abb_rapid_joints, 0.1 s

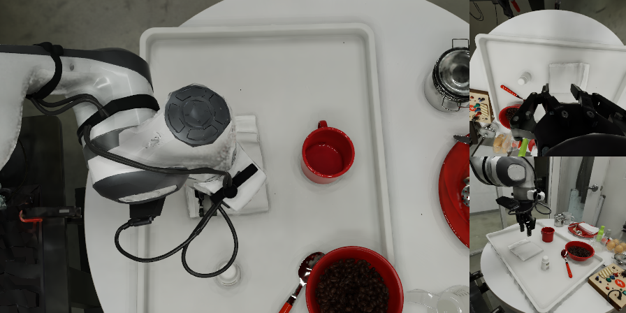R joints 0 1 9 -145 0 145 11, 454 67 163, -1 0 -100, 4 100 -1, 54. Camera 467 -159 1149, 4 26 -96, 99 -13 0
MoveAbsJ [-0.3,1.3,8.6,-144.7,-0.5,145.5,11.4], vmax, fine, tool0;
g_MoveTo 54.5;

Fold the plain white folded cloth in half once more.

MoveAbsJ [-1.0,8.5,7.5,-143.4,-3.2,151.6,10.4], vmax, fine, tool0;
g_MoveTo 48.2;
